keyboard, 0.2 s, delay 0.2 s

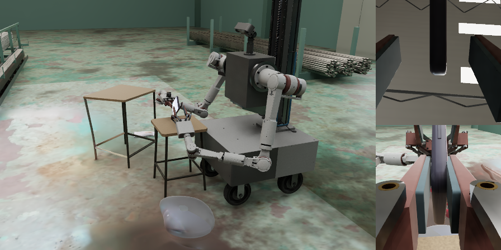R -90 571 1901, 26 1 -97, -97 0 -26, 10. L -49 544 1757, -23 -53 82, -96 1 -26, 49. Camera 1142, 0 34 94, 100 0 0

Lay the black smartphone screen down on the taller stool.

R> f1 x10 L> r1 z29
